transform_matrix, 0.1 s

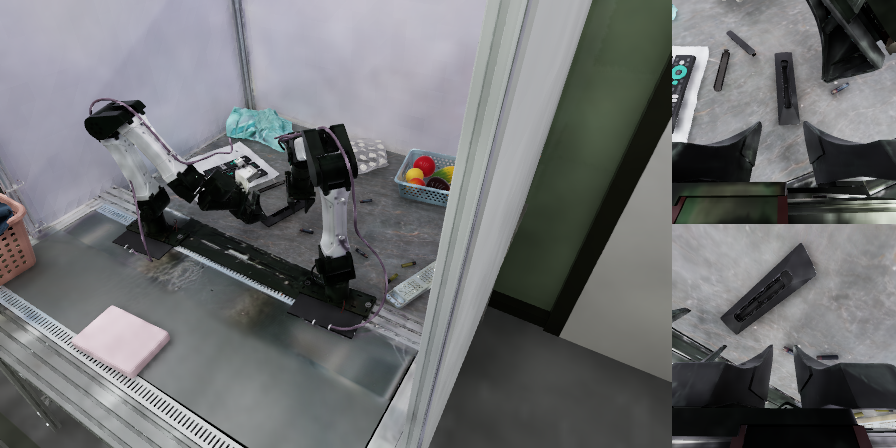R 229 -66 64, 27 28 -92, 55 -83 -9, 31. L 169 50 58, 83 -36 -43, -41 -91 -1, 70. Camera -712 -644 902, 70 33 -64, 43 -90 0
right matrix: 0.786 0.555 0.271 0.229 0.488 -0.827 0.279 -0.066 0.379 -0.087 -0.921 0.064; gripper: 0.031
left matrix: 0.384 -0.408 0.828 0.169 -0.185 -0.913 -0.363 0.050 0.904 -0.013 -0.426 0.058; gripper: 0.070

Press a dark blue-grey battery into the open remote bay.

right matrix: 0.597 0.767 0.235 0.224 0.649 -0.634 0.421 -0.068 0.472 -0.099 -0.876 0.073
left matrix: 0.356 -0.354 0.865 0.169 -0.138 -0.935 -0.326 0.037 0.924 -0.003 -0.382 0.052
